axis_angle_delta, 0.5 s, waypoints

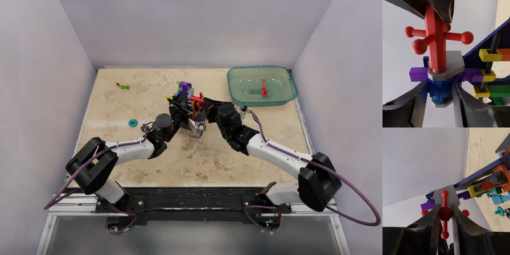R 360 -52 241, 93 19 -30, -32 10 -94, 18. L 380 40 241, 84 -54 1, 1 0 -100, 35. Camera -155 12 954, 48 0 -87, 0 -100 0

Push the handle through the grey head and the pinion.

right position: -0.3 0.7 0.0; rotation: 0.04 -0.94 0.35 4.2; gripper: 0.0
left position: -0.2 -0.3 -0.1; rotation: 0.54 -0.13 -0.83 0.5; gripper: 0.0
